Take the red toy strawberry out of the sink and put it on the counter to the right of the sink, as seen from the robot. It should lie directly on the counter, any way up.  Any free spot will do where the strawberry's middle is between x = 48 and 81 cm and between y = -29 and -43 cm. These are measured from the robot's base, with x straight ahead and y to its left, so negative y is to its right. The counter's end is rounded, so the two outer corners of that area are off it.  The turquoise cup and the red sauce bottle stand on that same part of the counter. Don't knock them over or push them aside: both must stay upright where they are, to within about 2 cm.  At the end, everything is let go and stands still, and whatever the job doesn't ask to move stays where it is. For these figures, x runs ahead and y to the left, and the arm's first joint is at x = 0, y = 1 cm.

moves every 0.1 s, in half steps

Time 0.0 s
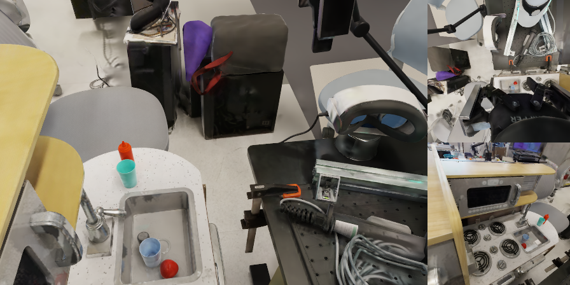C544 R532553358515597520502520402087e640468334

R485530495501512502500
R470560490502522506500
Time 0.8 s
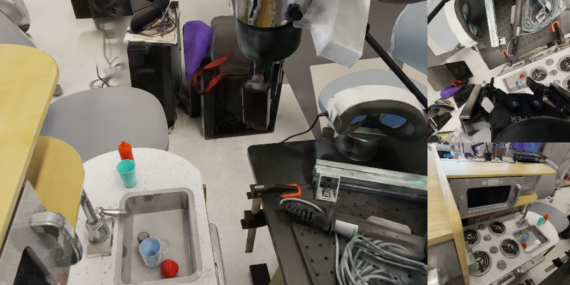C544 R519580353513597519468522408086e618463334

R421650479504558509488
R416648481505558509495
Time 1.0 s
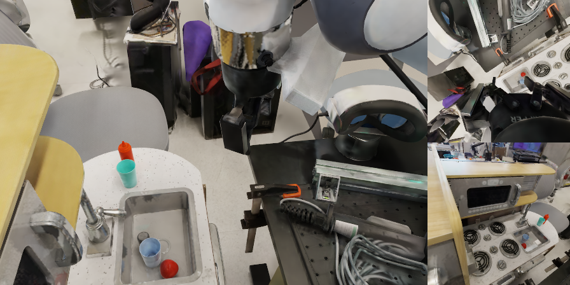C544 R514594350513598517451521415076e604464335

R412650483508558510490
R408654484508560510495
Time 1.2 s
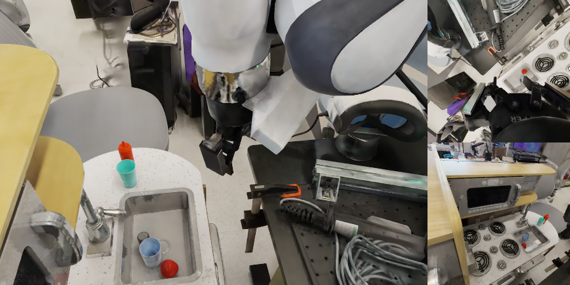C544 R508605348512598517439521424072e592466336

R408656484506558510490
R410654484505556509495
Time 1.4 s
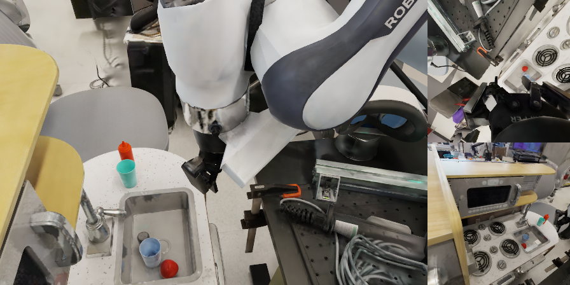C544 R503615347512598516428520433066e580470338

R409656482506556510491
R407658482508556510495
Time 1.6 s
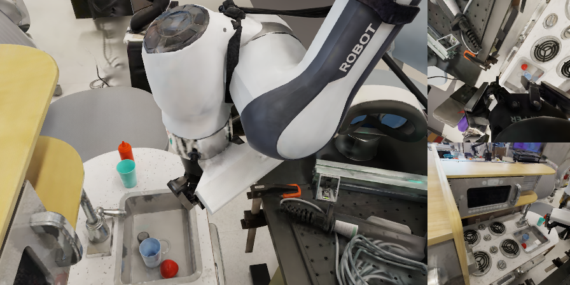C544 R498626345512598515419518444061e569476338

R407660482509558512493
R408664484509558512500
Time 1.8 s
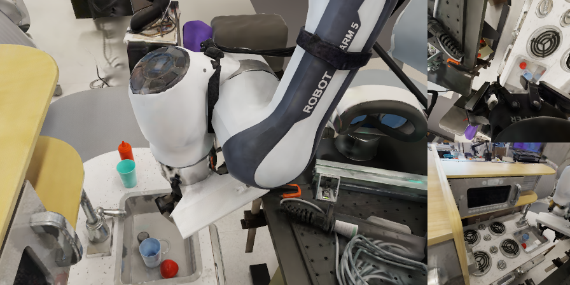C544 R493637343512598514411517457057e559483338

R411664487508548510500
R414662488507540508500
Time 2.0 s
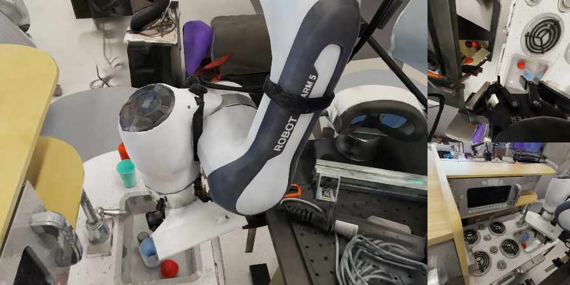C544 R488648342511598514407516468056e550492336

R429644493507528506500
R440630495504518505500
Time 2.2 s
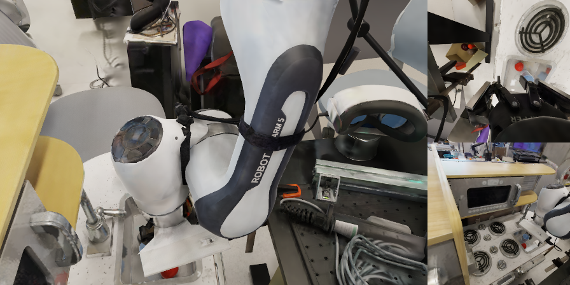C544 R485657341511598515405515473056e545499335

R457586500503510503500
R468548502503506503500
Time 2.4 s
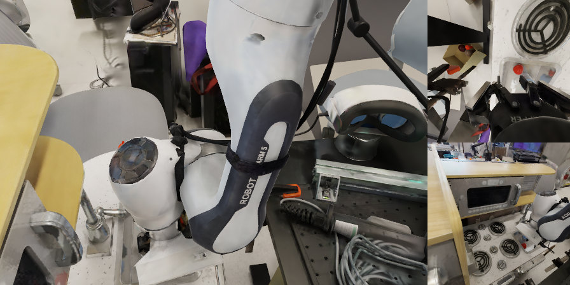C544 R482666340512598515404515476056e540507334

R476518505
R482500503
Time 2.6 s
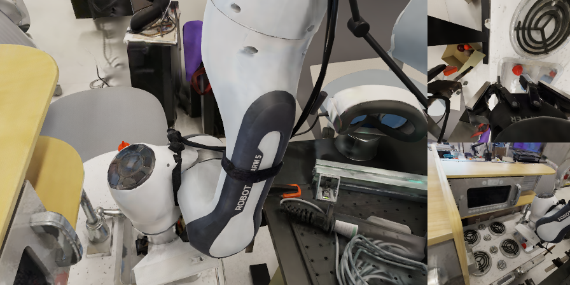C544 R481668341511598515404515476056e539509333

R486496501
R490496502
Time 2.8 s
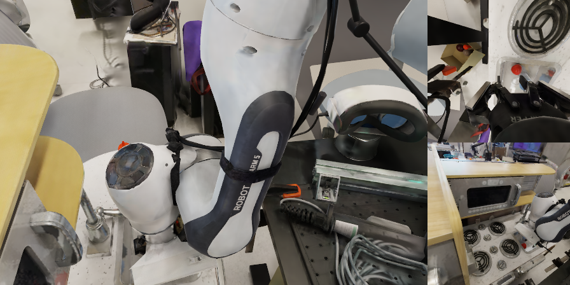C544 R480668341511598516404514477056e539509333

R494498500
hold
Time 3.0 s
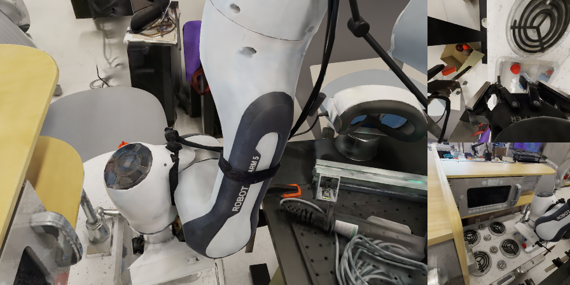C544 R480667341510598516404514477056e539509333

hold
hold
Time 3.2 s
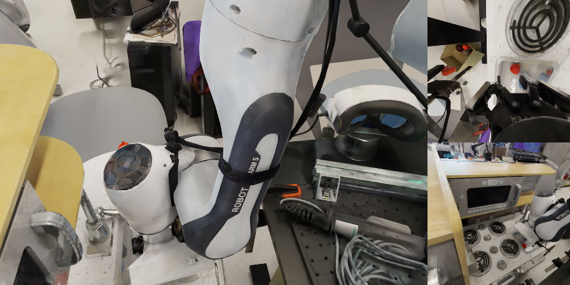C544 R479667341510598516403514478056e539509332

hold
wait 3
R484522498
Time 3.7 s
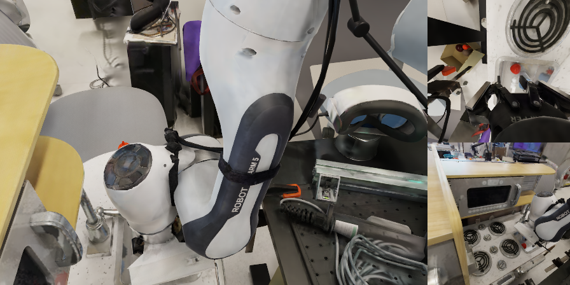C544 R479668341510598516403514478056e539510332

R466544496
R462566496
